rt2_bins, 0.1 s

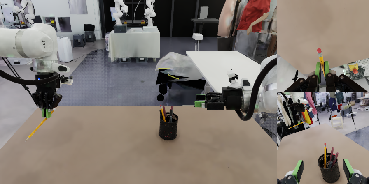R 575 -237 201, 30 94 -17, 93 -33 -18, 81. L 534 364 162, -33 4 -94, -26 -96 5, 6. Camera -108 -11 593, 89 1 -46, 1 -100 -1

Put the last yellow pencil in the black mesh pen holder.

0 127 126 131 128 128 128 1 131 118 132 124 122 127 254
